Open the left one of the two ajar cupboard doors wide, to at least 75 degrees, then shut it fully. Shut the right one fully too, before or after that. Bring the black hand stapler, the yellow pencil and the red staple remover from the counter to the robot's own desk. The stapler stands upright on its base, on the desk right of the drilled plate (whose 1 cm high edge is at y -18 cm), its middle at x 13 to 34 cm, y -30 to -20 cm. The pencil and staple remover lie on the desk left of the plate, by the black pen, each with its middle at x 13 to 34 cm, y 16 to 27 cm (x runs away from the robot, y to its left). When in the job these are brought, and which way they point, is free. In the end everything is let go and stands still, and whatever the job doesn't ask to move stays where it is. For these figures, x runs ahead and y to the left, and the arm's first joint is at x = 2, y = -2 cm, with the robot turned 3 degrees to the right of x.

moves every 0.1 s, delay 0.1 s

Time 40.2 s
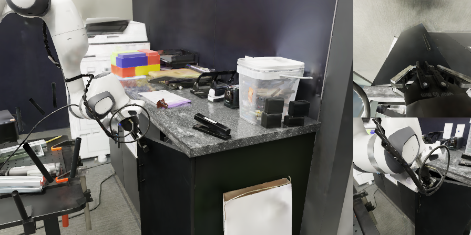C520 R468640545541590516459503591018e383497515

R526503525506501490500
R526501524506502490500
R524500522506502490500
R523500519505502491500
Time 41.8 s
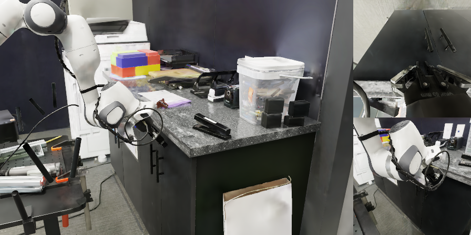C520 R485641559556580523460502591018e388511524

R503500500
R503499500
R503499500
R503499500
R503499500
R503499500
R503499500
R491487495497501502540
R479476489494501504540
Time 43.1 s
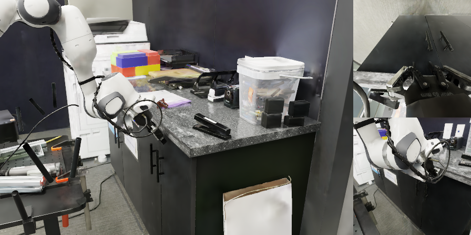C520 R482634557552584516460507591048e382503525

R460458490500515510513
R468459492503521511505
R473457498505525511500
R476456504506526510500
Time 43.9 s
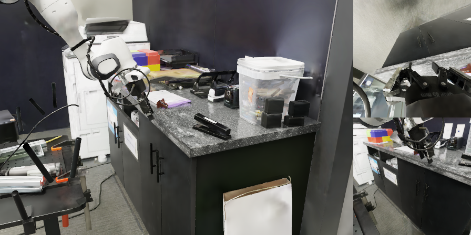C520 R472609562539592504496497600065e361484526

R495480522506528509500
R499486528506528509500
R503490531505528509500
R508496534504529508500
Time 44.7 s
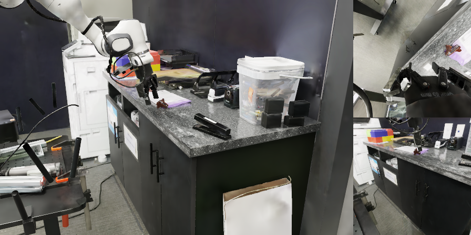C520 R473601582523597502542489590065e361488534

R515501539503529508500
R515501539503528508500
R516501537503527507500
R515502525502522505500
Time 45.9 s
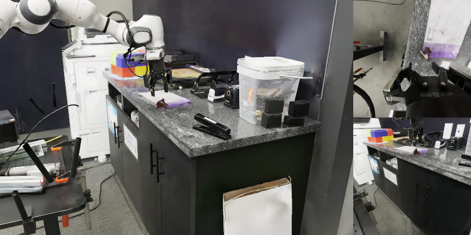C520 R479600607507600504581492558065e372510544

R505501506500511502500
R505501505500511502500
R505501503500510502500
R504501500500508501500
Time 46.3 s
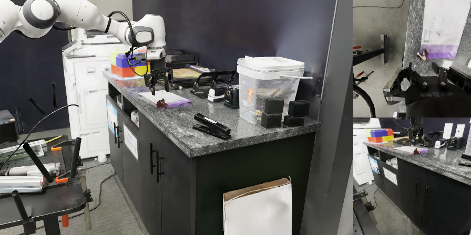C520 R479600610506600505584493553065e374513545

R504501498499507501500
R502501496499506501500
R501501496499506501500
R501501495499506500500
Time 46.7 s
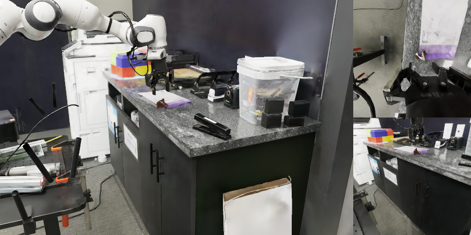C520 R480600611505600505585493553065e375515545

R501501495499506500500
R501501495499505500500
R501501496499503500500
R500500496
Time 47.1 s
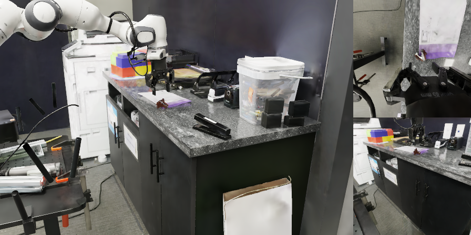C520 R480600610505600505587493549065e375515545

R500500497
R500500498
R500500498
R500500498
R500500498
R500500498
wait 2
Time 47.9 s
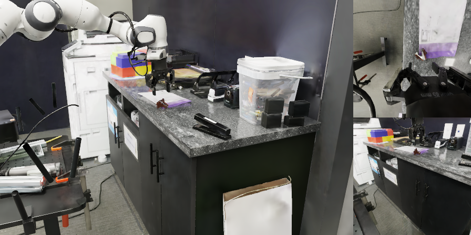C520 R480600610505600505587493548065e375515545

hold
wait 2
R499500501499495500500
R499499502499491499500
R499499504499487499500
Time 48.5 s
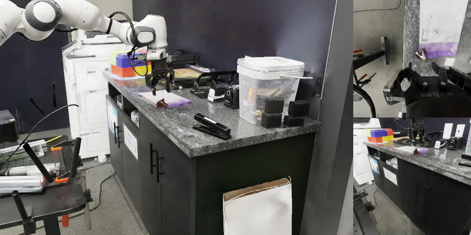C520 R480601609505600504587493549065e375515545

R499499505500484499500
R499499506501482499500
R500499507501482499500
R500499507501482499500
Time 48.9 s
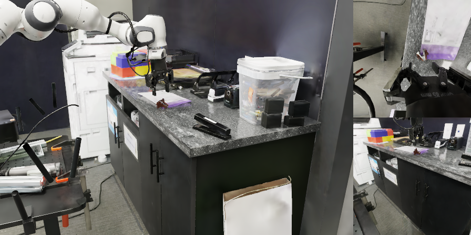C520 R480601610506600502578494562065e375515545

R501498508502481498500
R502497509502481498500
R503497509502481498500
R503497509503481498500
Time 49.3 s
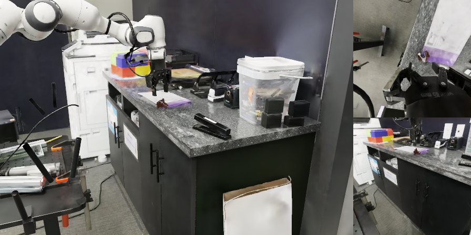C520 R479601611506600501567495574065e375515545

R504496509503481498500
R505496509503482498500
R505496508503482498500
R505497509504484498500
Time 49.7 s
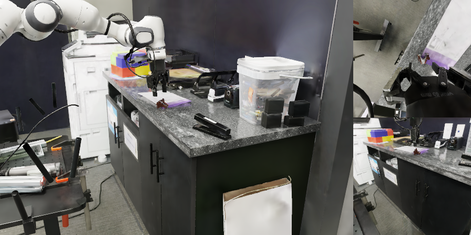C520 R479602612506600501556495582065e375515545

R505497509504486498500
R505501509504490498500
R505505508504494498500
R505510507504496499500
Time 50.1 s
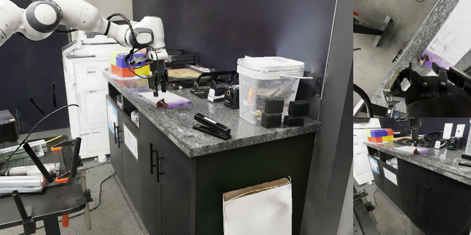C520 R479602613507600502547495588065e375515545

R506514506503496499500
R507517506503497499500
R509520506503497498500
R509520507504497498500
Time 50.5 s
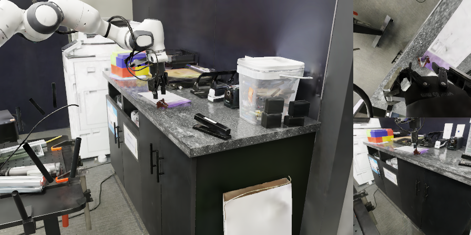C520 R478606613506600502547495588065e375516545

R510519507504497498500
R509517507504497498500
R509511507504497498500
R508512506503497499500
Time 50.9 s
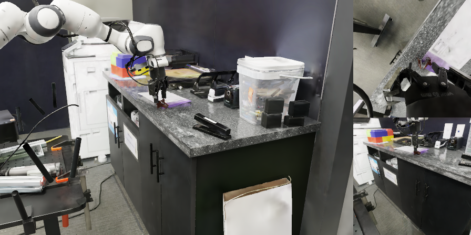C520 R479610614507600503546494588066e376519546

R507514505503497499500
R508516506503498499500
R509514507504498499500
R509512508504498499500
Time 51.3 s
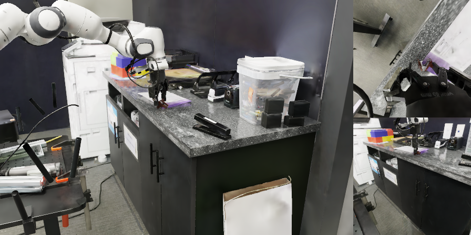C520 R479614613507600502546495589066e376520546

R510507509504498498500
R510503509504498498500
R510501509505498498500
R509499509505498498500
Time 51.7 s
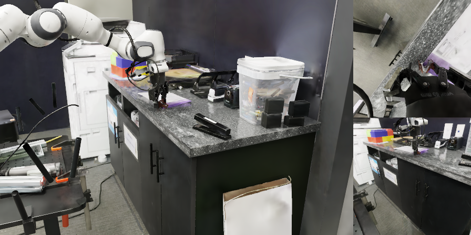C520 R479616613507600502546495589066e377521546

R509499509504498499500
R508500508504498499500
R507500507504498499500
R506501504503498499500
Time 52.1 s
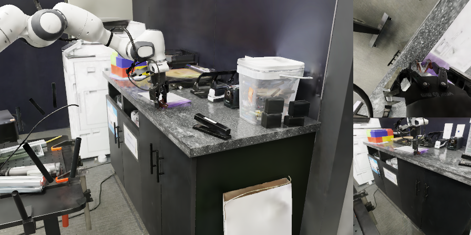C520 R480616614507600504546493589066e377522546

R503501503
R500501502
R499500502
R498500501
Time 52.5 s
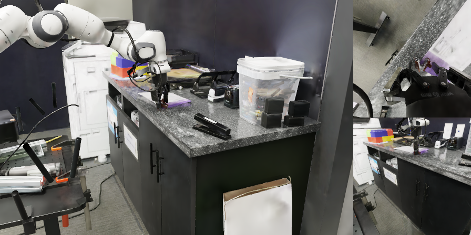C520 R481616615508599506544491589066e378523545

hold
hold
hold
R499500500500500500460
R499500500500500500460
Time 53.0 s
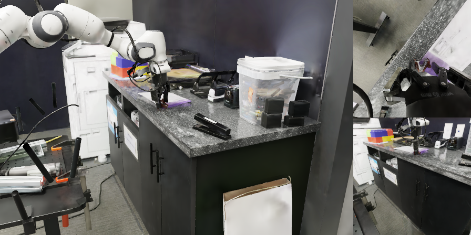C520 R481616615508599506544491589064e378523545

R499500500500500500460
R499500500499500500460
R499500499499500500460
R499501498499500500463
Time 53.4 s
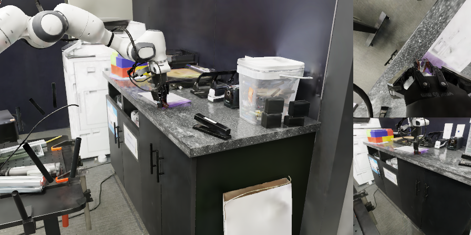C520 R481616616508599507544490589033e378523546

R499501497499501501471
R499501497499501501474
R499501497499501501474
R499501497499501501474
R499501497
R499501497
R499501498
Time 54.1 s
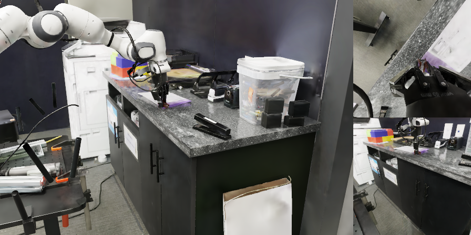C520 R481616615508599506544491589026e378523546

R498501499
hold
hold
hold
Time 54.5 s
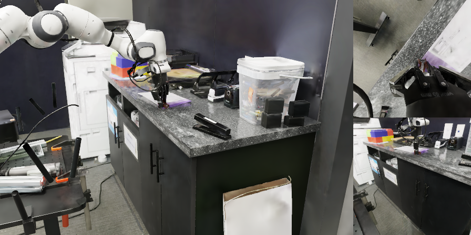C520 R481616615508599506544491589026e378523546

hold
hold
hold
R500483501
R500465500
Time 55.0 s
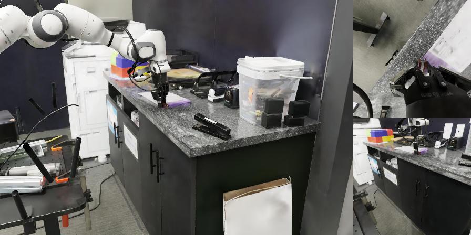C520 R481616615507600506544492589026e378522545

R489452494500495500490
R477442488500490500490
R463450481500485501490
R452462474499482502490
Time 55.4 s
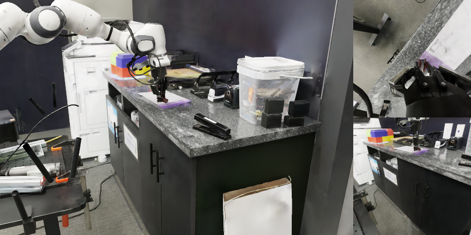C520 R479605615507600506540492591026e375515544

R445475469499481502490
R455484474500484501490
R455488476501483500490
R454488477502482499490
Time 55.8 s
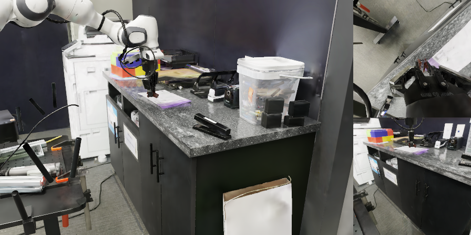C520 R468601609502600504529495595026e369503541

R450488476502480499490
R458487481502483499490
R457485481502483499490
R456484480502482498490
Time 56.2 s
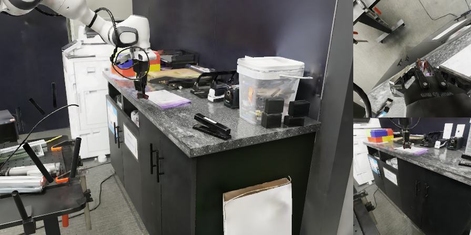C520 R457601603498600504517496599026e364493537

R453485478502480498490
R460486482503483497490
R459486482503482497490
R457487481503481497490
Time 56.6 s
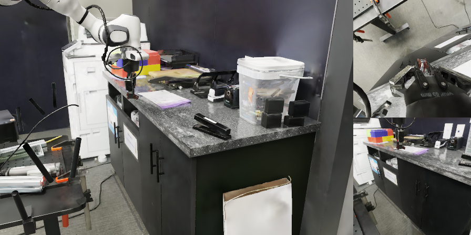C520 R446600598495600503503497600026e358486532

R453488479503480498490
R462488484503483497490
R461489484503482497490
R460491483503481497490
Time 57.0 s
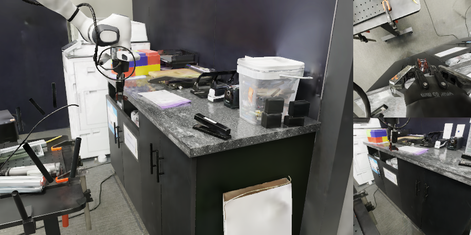C520 R434599592492600503490497599026e353480526

R455493481503479497490
R464492485503483496490
R463493485503482496490
R461494484503481497490
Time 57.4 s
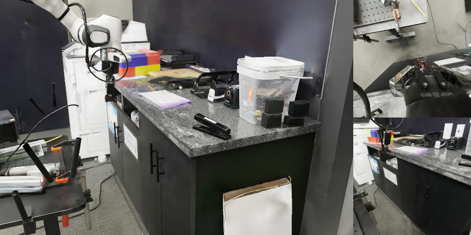C520 R423600588489599501477496597026e349475521

R457496482503479497490
R466495486504483496490
R465497486504482496490
R463498486504481496490
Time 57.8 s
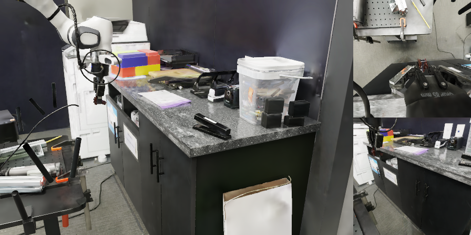C520 R412602583486599500464495593026e344472516

R459501484504479497490
R468499488504482496490
R467500487504482496490
R466501486504481496490
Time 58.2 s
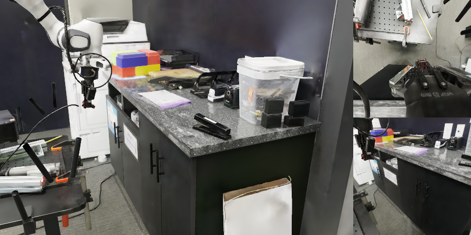C520 R399605578484599498450494587026e340470512

R461503485504480496490
R469501489504483496490
R468502488504482496490
R467503488504481496490
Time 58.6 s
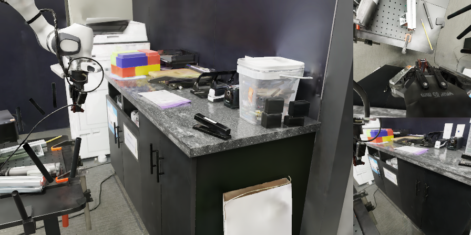C520 R389608573482598495439493579026e337468509

R463506486505479496490
R472503490505482496490
R473509490505484496490
R475515492505485496490
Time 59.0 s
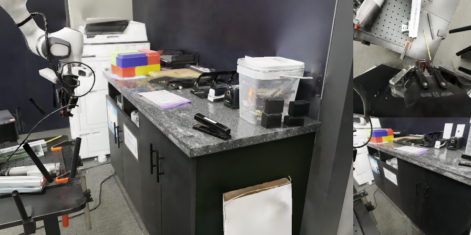C520 R378612569481598493429491570026e334467507

R473521492505485496490
R475530495505488496490
R479536498505491496490
R484541501505493496490
